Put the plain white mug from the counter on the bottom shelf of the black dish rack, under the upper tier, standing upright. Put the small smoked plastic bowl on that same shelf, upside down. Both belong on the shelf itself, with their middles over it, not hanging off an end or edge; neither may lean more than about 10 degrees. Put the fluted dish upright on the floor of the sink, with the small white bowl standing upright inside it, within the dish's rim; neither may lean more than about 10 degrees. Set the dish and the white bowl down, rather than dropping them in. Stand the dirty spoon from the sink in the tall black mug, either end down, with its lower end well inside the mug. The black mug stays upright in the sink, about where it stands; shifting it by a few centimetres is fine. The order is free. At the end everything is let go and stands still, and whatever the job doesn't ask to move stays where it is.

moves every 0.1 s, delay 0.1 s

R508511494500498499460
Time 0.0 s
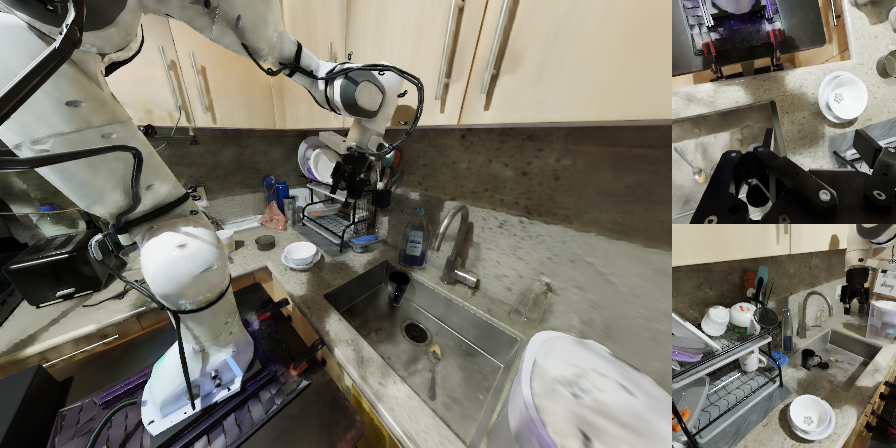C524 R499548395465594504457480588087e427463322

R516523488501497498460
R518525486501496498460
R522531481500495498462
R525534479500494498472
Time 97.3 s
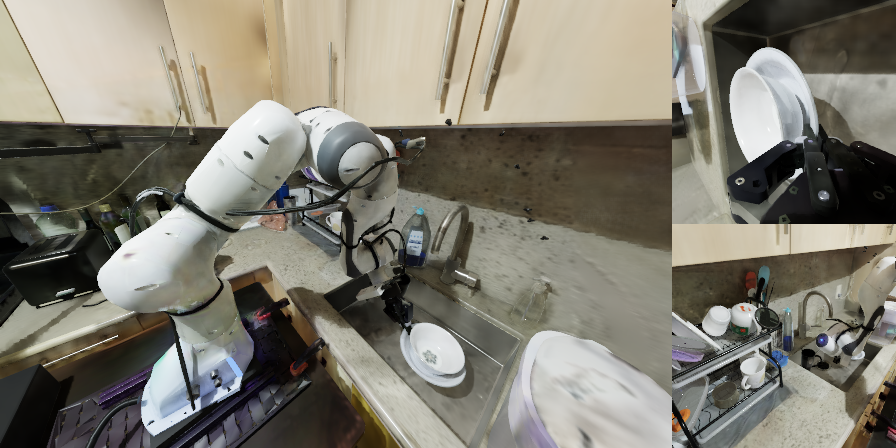C524 R560648358540567437460574554007e497503347

R507537507503497500492
R505538509503497500492
R504538510503497499492
R503538510503498499492
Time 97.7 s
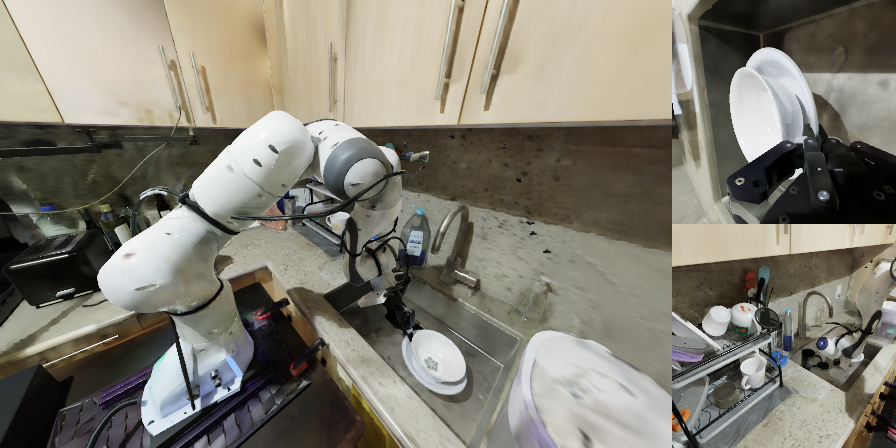C524 R562654357540567438459574553007e499508347

R503532511503498498492
R502531510503498498492
R502529510503498498492
R502528509503498498492
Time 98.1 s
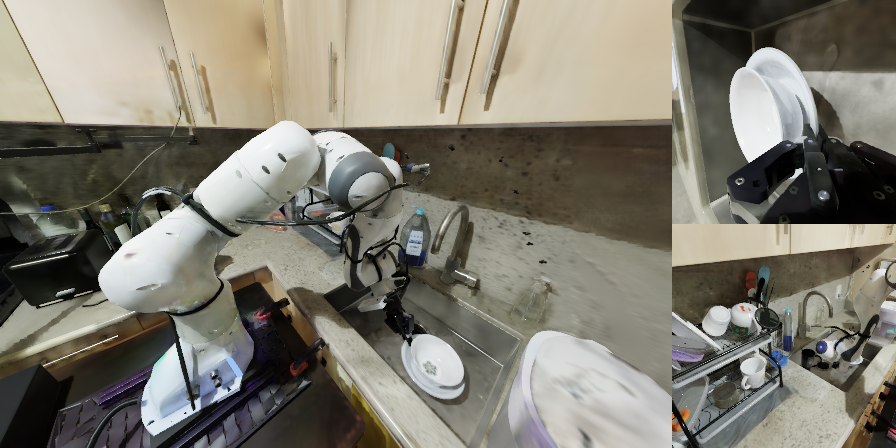C524 R562660358540567438458574553007e501513348

R501524509503498498492
R501524509503498498492
R501523509503499498492
R501524509503499498492
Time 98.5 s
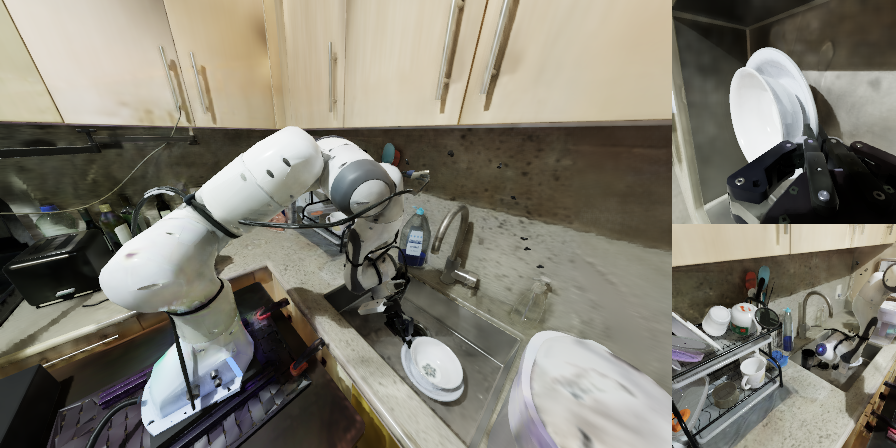C524 R562663358540567438458574552007e502516349

R500525509503499498492
R500524508503498498492
R500521508503498498492
R500518508503498498492
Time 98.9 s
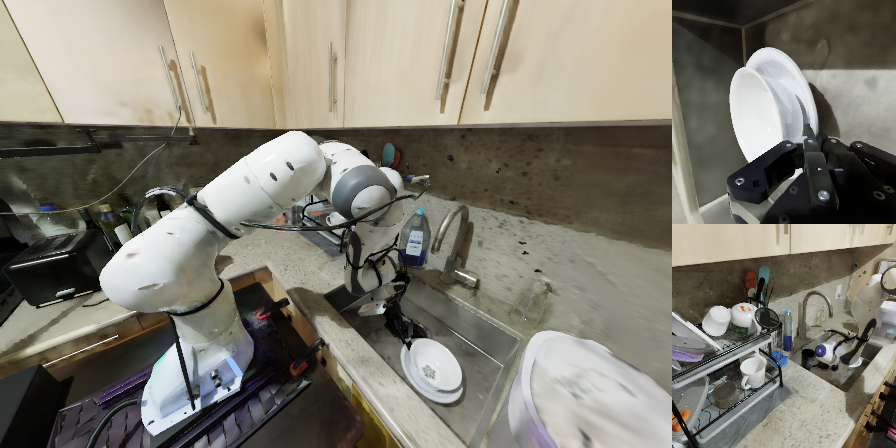C524 R562665358540567438458574553007e503518349

R500516508503498499492
R500515508503498499492
R499515508503498499492
R499513507503499499492
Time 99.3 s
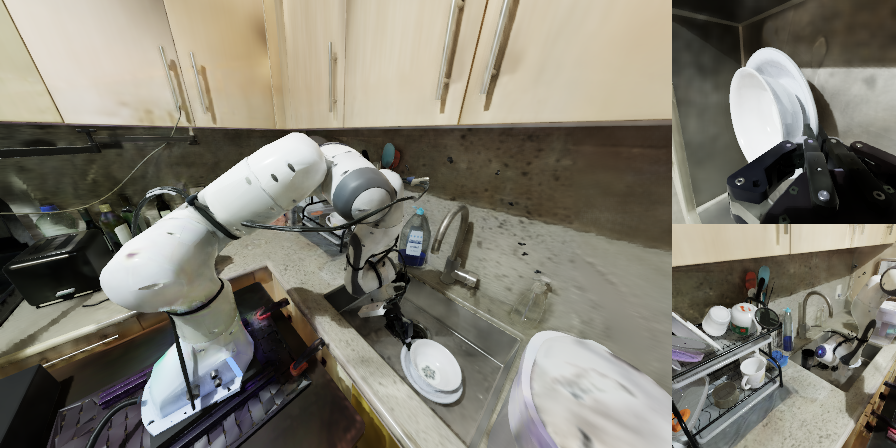C524 R563667358541567438458574553007e503519349

R498511505
R497510505e500505505
R497510504e500505504
R497509503
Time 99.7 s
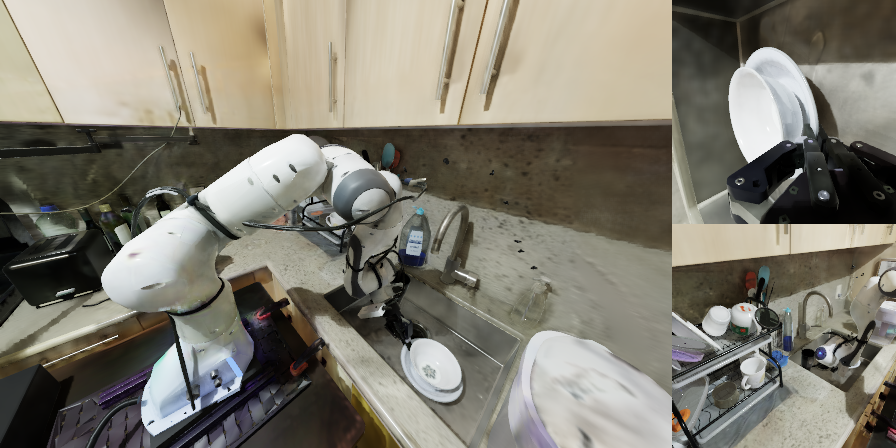C524 R563668359543566439459575553007e503520351

R496508503
R496506502
R496504501
R496502500
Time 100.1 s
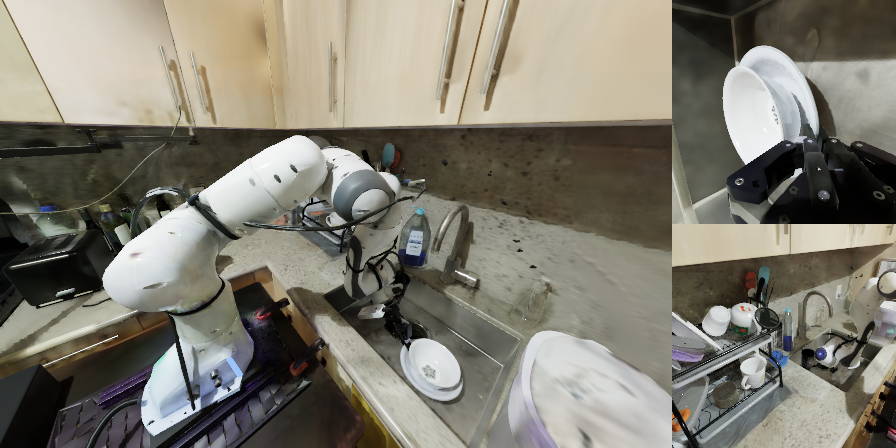C524 R563669360543568440459574554008e503520351

R496501500
R497501499
R497501499500501501514
R497501499500501501514
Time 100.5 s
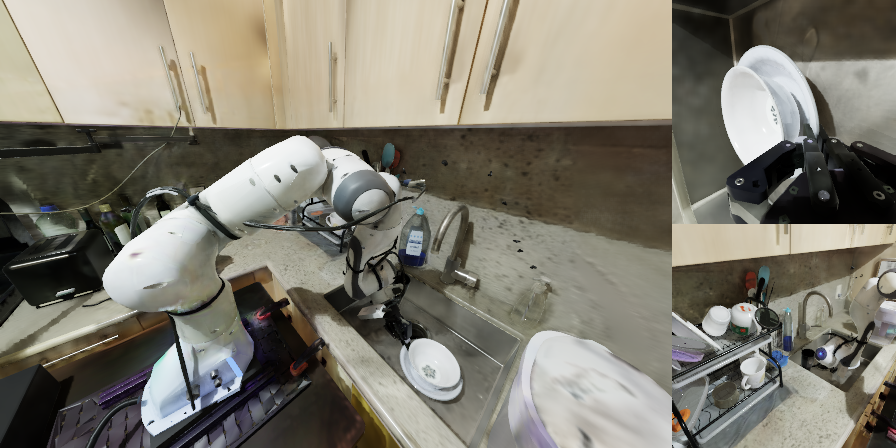C524 R563669360543568440459573554008e503521351

R497501499500501501514
R499497497498501500506
R502495496
R502495496
